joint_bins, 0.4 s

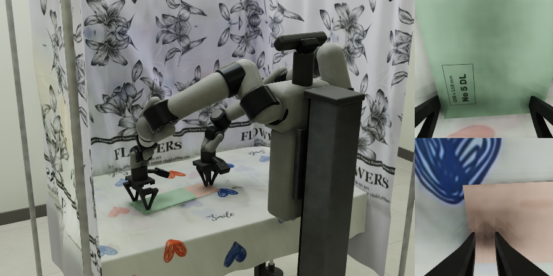R joints -64 6 -88 -62 -37 -33 -52, 420 34 19, 0 -1 -100, -3 100 -1, 21. L joints -43 60 -62 -93 -11 23 -61, 411 322 17, -6 1 -100, -100 -3 6, 90. Camera -1131 1080 824, 79 -53 -32, -56 -83 0

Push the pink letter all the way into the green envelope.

132 125 128 132 125 129 129 60 128 128 128 128 128 128 128 253
